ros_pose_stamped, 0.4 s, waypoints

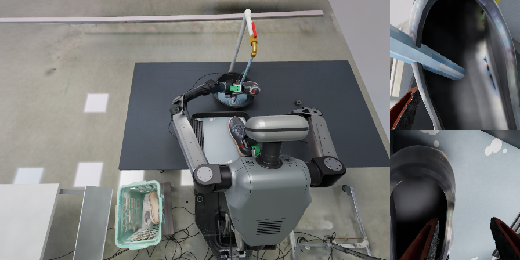R 219 -34 132, -1 30 -95, -29 91 29, 44. L 582 -16 187, 29 -73 -62, -85 10 -52, 73. Camera -67 288 1166, 36 -2 -93, -6 -100 0
right_pose: {position: {x: 0.2191, y: -0.0338, z: 0.1317}, orientation: {x: -0.145, y: 0.977, z: 0.153, w: 0.017}}
right_gripper: {position: 0.0438}
left_pose: {position: {x: 0.5820, y: -0.0163, z: 0.1873}, orientation: {x: 0.519, y: -0.735, z: 0.425, w: 0.105}}
left_gripper: {position: 0.0727}

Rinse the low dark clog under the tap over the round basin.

right_pose: {position: {x: 0.2222, y: -0.0455, z: 0.1572}, orientation: {x: -0.135, y: 0.978, z: 0.156, w: 0.021}}
right_gripper: {position: 0.0910}
left_pose: {position: {x: 0.5818, y: -0.0163, z: 0.1872}, orientation: {x: 0.519, y: -0.734, z: 0.424, w: 0.105}}
left_gripper: {position: 0.0321}
